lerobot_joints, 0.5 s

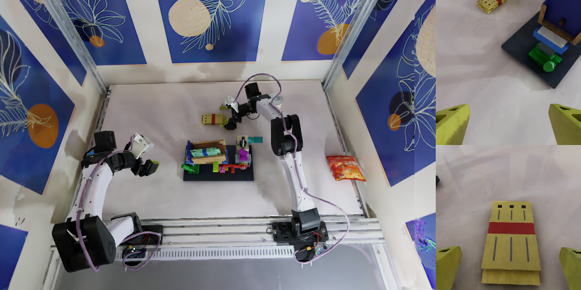R joints 14 154 127 -36 -60 -59, 527 -30 29, 2 90 -44, 100 -2 0, 91. L joints 11 62 43 -43 39 51, 259 248 143, 46 -55 -69, -76 -65 1, 74. Camera -169 -15 949, 51 1 -86, -2 -100 -2
{"right_j1.pos": 13.7, "right_j2.pos": 154.2, "right_j3.pos": 127.4, "right_j4.pos": -36.0, "right_j5.pos": -60.1, "right_j6.pos": -59.3, "right_grip.pos": 98, "left_j1.pos": 11.2, "left_j2.pos": 62.1, "left_j3.pos": 42.9, "left_j4.pos": -43.2, "left_j5.pos": 39.3, "left_j6.pos": 51.1, "left_grip.pos": 80}

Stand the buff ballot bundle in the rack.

{"right_j1.pos": 13.8, "right_j2.pos": 154.2, "right_j3.pos": 128.0, "right_j4.pos": -36.0, "right_j5.pos": -60.1, "right_j6.pos": -59.3, "right_grip.pos": 99, "left_j1.pos": 11.2, "left_j2.pos": 62.1, "left_j3.pos": 42.9, "left_j4.pos": -43.2, "left_j5.pos": 39.3, "left_j6.pos": 51.1, "left_grip.pos": 81}
